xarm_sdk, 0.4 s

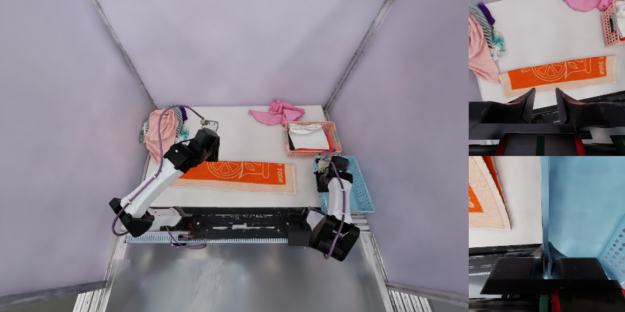R 154 -384 83, 28 -8 -96, 0 -100 9, 4. L 257 135 283, 69 -14 -71, -21 -98 -1, 45. Camera -143 14 986, 48 3 -88, 0 -100 -3
right.set_servo_cartesian([153.9, -383.8, 82.6, 174.7, -16.3, 1.7])
right.set_gripper_position(34)
left.set_servo_cartesian([256.7, 134.8, 283.0, -179.2, -44.6, -12.9])
left.set_gripper_position(430)

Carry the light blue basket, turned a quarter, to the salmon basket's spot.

right.set_servo_cartesian([167.2, -397.1, 44.2, 172.0, -18.8, 0.4])
right.set_gripper_position(0)
left.set_servo_cartesian([256.8, 134.9, 283.0, -179.2, -44.6, -12.9])
left.set_gripper_position(437)
